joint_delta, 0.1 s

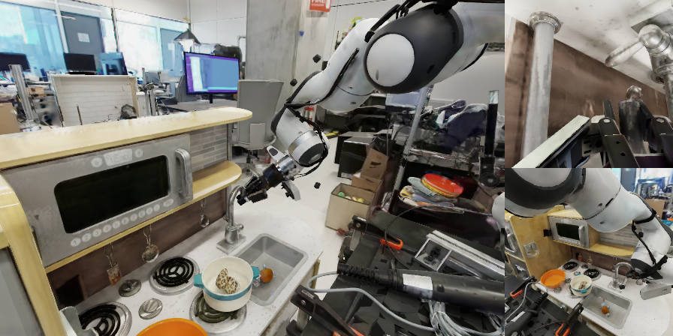R joints -14 76 -14 -66 88 121 -132, 745 -143 195, 49 62 -61, -79 62 0, 26. Camera 241 404 604, 60 -71 -37, -76 -65 4

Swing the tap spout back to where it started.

R500524493544482488522501
